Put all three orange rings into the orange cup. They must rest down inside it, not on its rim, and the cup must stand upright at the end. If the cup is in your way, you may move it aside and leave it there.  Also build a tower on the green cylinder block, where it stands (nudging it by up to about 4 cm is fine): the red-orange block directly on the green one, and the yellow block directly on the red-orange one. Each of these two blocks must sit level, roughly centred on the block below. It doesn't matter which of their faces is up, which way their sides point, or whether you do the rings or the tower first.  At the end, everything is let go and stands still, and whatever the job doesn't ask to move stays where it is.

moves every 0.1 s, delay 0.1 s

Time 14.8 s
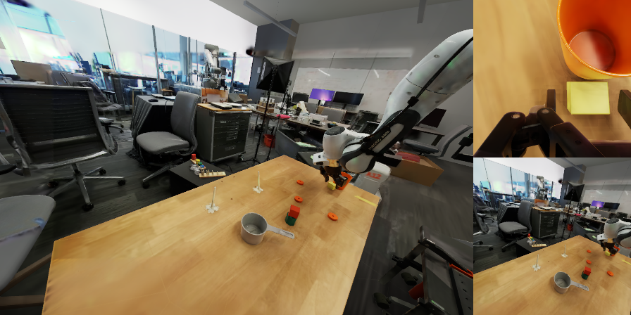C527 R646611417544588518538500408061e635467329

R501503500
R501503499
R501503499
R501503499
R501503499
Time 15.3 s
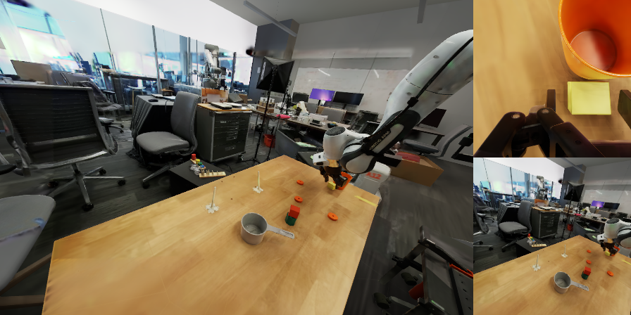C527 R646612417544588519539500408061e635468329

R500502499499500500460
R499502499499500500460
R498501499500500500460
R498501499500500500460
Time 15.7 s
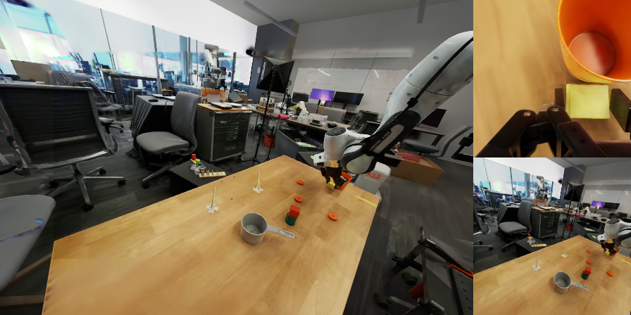C527 R647612417544588519540500408039e635468330

R495494496500500500461
R493487492500500500466
R477477482500503500466
R462466472500505500466
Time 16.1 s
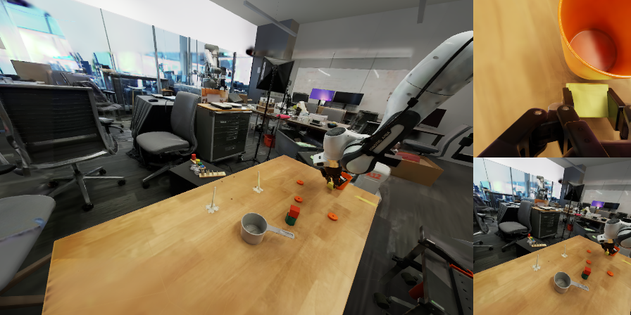C527 R645612416543588519540500409034e634466328

R446461457500513500490
R436461445499520499490
R431464437499527499490
R430469435499530499490
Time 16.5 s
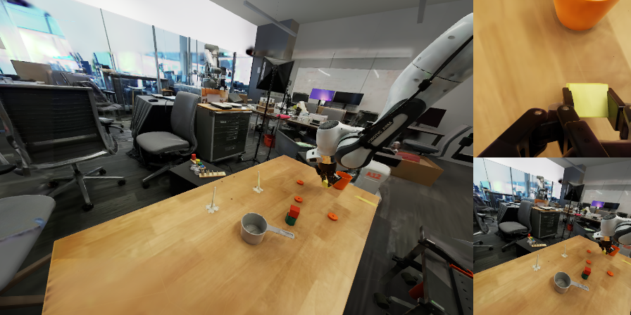C527 R629605408543589515532501405034e631461323

R432472436499534499490
R434474439499536498490
R434475442499538498490
R432475444500538498490
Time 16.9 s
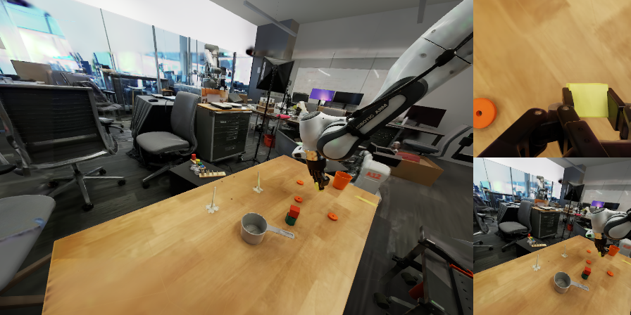C527 R605598387546589499499500400034e624457315

R431476445500538498490
R429476445499537498490
R429478445499535498490
R428479446498533498490
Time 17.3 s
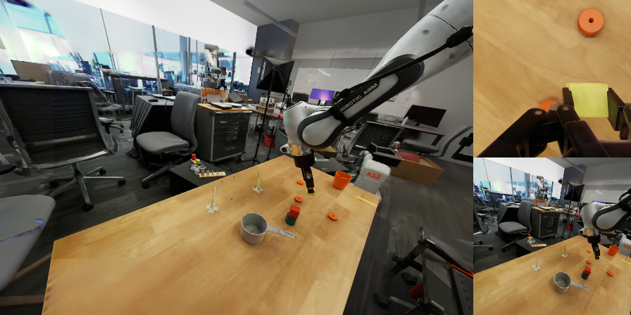C527 R584591371542590485465500406034e619458311

R434483452498528497490
R440486458498523497490
R454491469498517497490
R466494477498512497490
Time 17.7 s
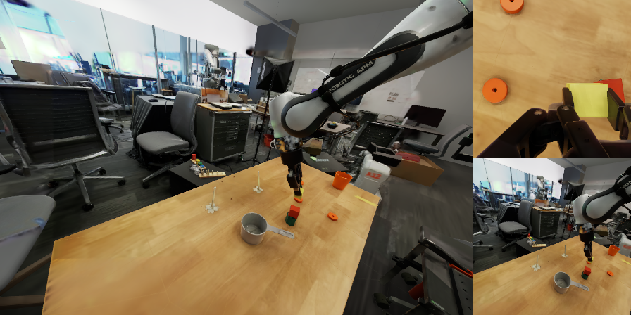C527 R566587359537590476446500416034e615459308

R480497486498509497490
R489498490498507497490
R494498492498506497490
R496497492497505497490
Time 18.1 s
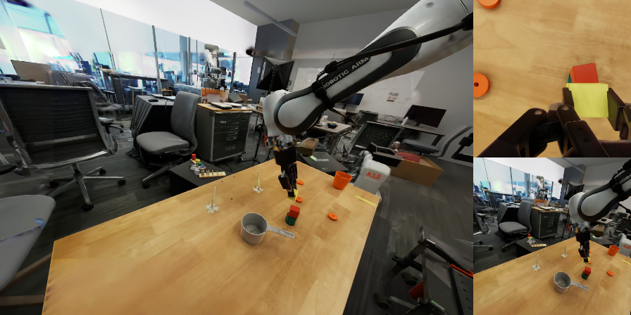C527 R562587357536590475443500418034e613461308

R496497492497504497490
R496497492497504497490
R496498494498503498490
R497499496
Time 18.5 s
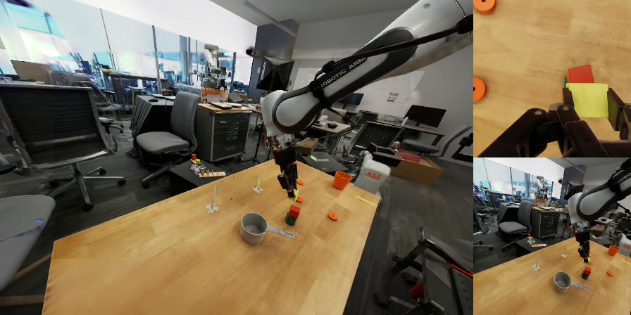C527 R561586356537589472441499419034e613462308

R499500498
hold
hold
R502499501
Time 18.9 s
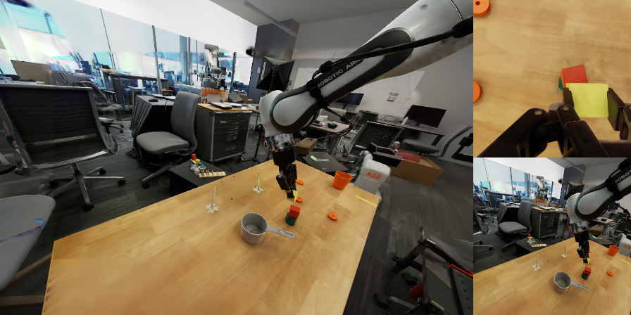C527 R560586355538588471440499420034e612462308

hold
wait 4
R505503496
R509506493
R513517490
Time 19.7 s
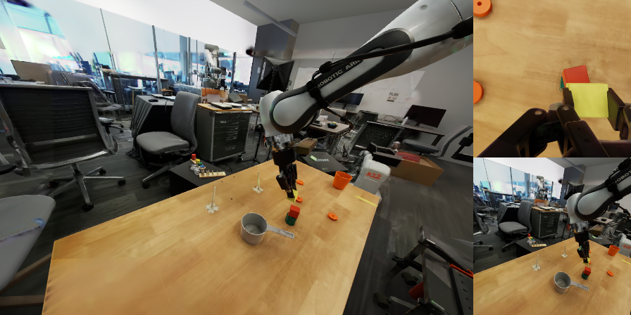C527 R561586355538588471440500420034e612463308

R515525488
R512526490
R509524493
R505517496
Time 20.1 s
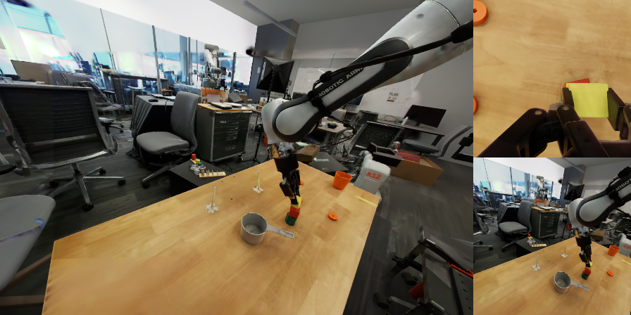C527 R565592352539587470440500420034e612463308

R501510499
R500506500502500502490
R499505501502500502490
R499505501502500502490
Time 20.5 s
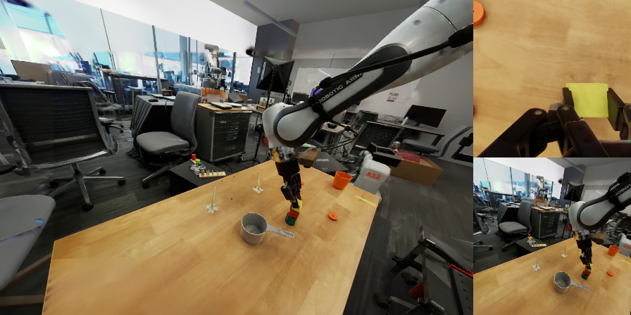C527 R566594351539587470440500420034e612463308

R499505501502500502490
R500504500
R501502499
R501501499501500501528
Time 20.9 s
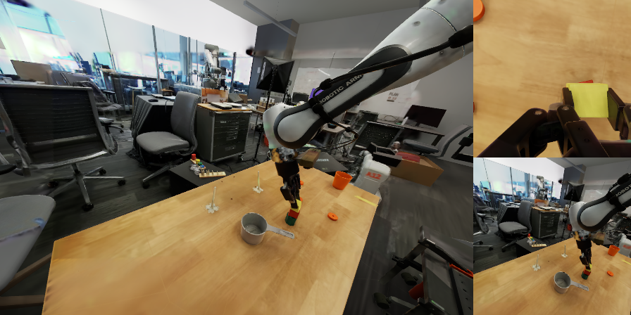C527 R565595352538588471440500420034e612463308

R501501499501500501528
R501501499501500501528
R501499498500500500519
R499489500500500500511
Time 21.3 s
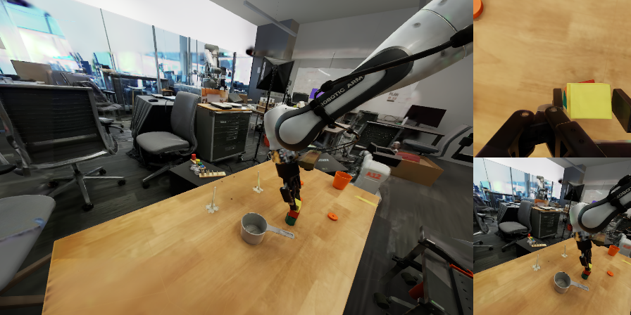C527 R566596351537588472440500420060e612462308

R497481501
R490466511
R486453519500501500500
R498460532504504503494
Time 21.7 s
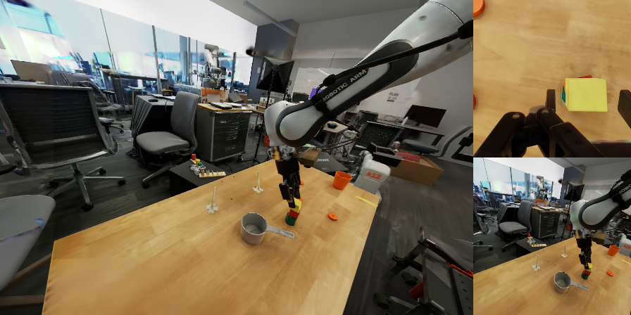C527 R564592353536589473440500420062e613461307

R511473543507507507494
R532500552513511513495
R547524556518515519500
R558539552519516522500
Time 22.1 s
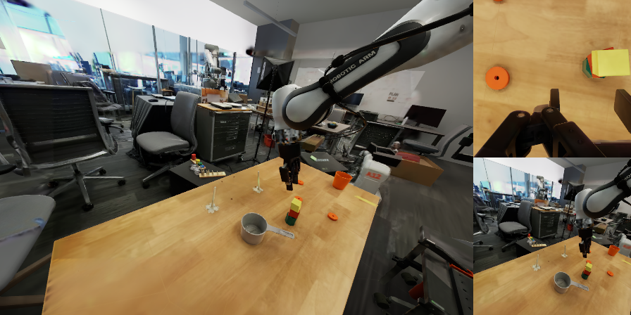C527 R566587370522596484433503426055e619456309

R563545545519515522500
R553544532513510516500
R540543522508505510500
R519535509503500506500
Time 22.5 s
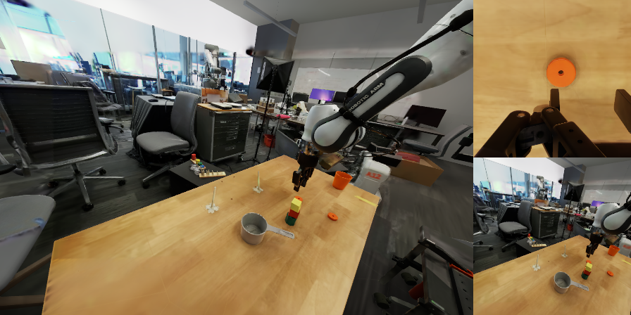C527 R583600383504600498422502438055e626453313

R502530503501498504500
R492521499500497503500
R490514499499497502500
R491508501499497502500
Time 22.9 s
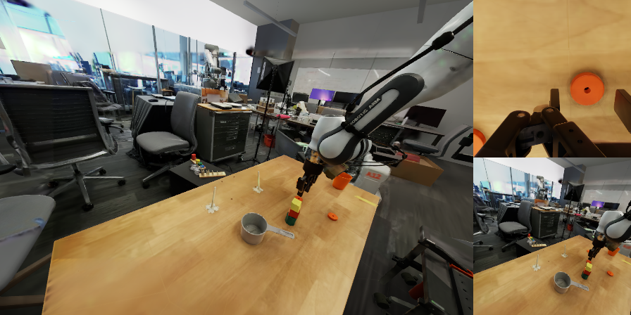C527 R588607384502600501420502439055e627456316

R492506502499497502500
R493505502499497501500
R493506502498497501500
R494506502499497501500
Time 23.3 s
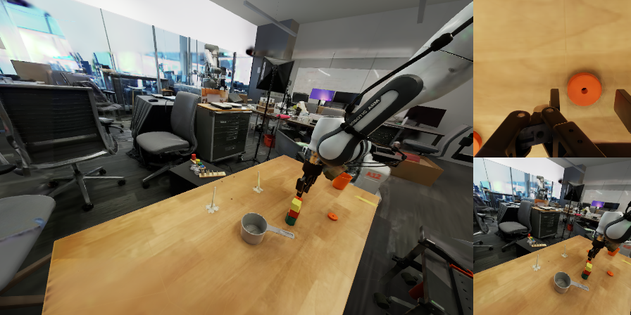C527 R587607384501600501421502439055e626456316

R495505503
R497504504
R499502503
R499501502
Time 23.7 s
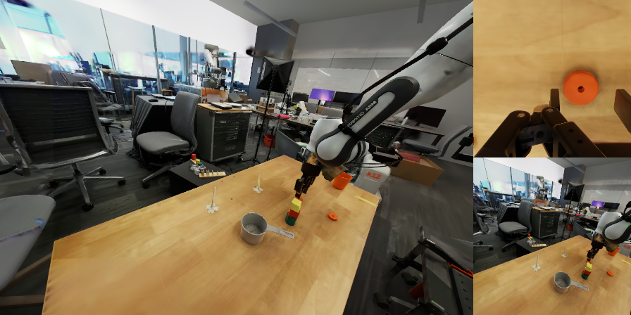C527 R586609384500600501422501437055e626457317

hold
hold
R500498498
R501498498
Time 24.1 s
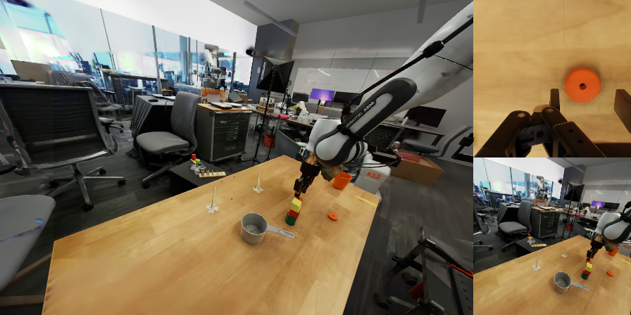C527 R586609385500600501422500437055e626458318

R501499498
R501499498
R501499498
R501499498
R501498498
R501498499
R501498499
R501498499
R501498500
R501498500
R500505501
R499513502
R500518501
R500523500
R499521501
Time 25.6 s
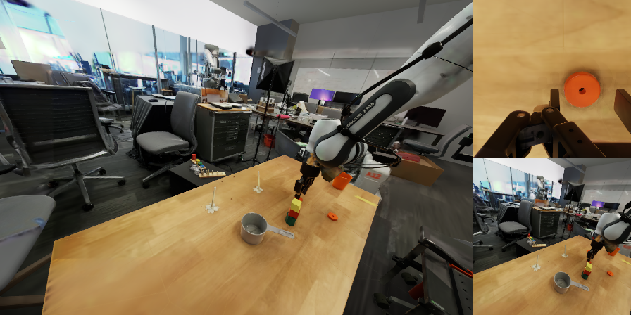C527 R587611384501600499422500437055e626459318

R498516504
R496512506
R495509507
R495508506
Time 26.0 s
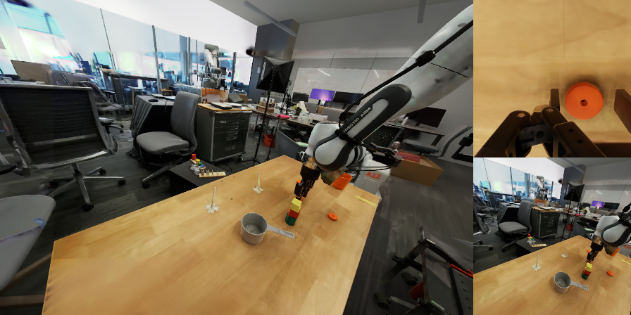C527 R587613383502600498422500437055e625460319

R496508506
R497508505
R498506504
R499504503501500501460
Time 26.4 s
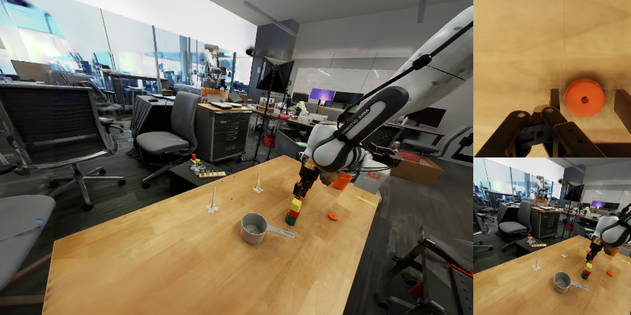C527 R586614384501600500422501437055e625461319

R499501502500500501460
R499499501500500501460
R500498500500500500460
R502491497500500500464
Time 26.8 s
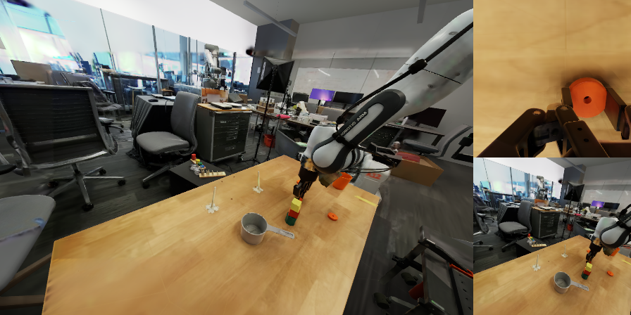C527 R586615385500600500422500437036e625463320

R503484495500500500464
R516472501500501500464
R529460506
R552455514499506499490
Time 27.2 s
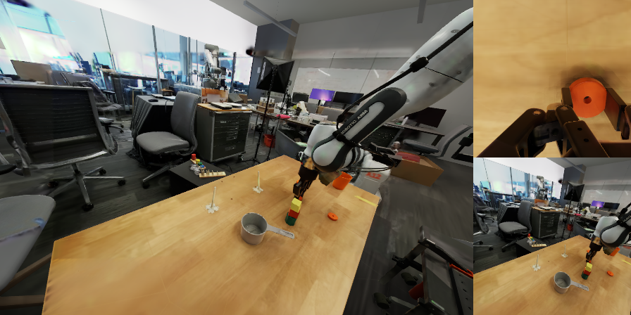C527 R586613386499600501422500438036e626461320

R571455519498510499490
R583459520497514498490
R586463520496516498490
R583467518496518499490
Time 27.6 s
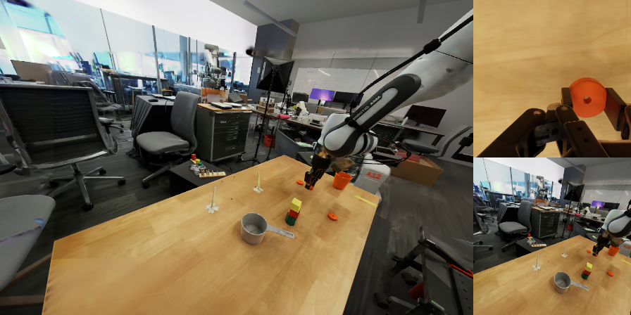C527 R607602399499600503414501449036e636454321

R579469517496519499490
R577469517497519499490
R576469518497519499490
R573470521496518500490
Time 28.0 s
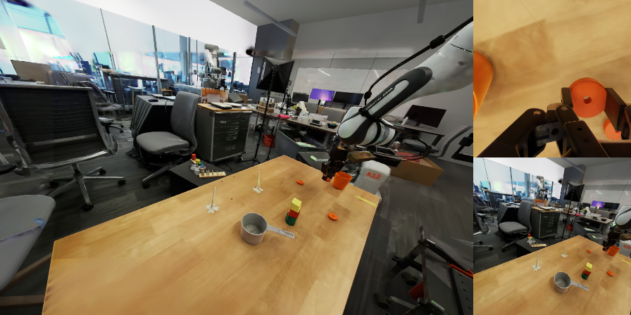C527 R629596407500600503406501465036e645451322

R570471523496517500490
R561476523496513500490
R552482521497510500490
R532493512497505500490
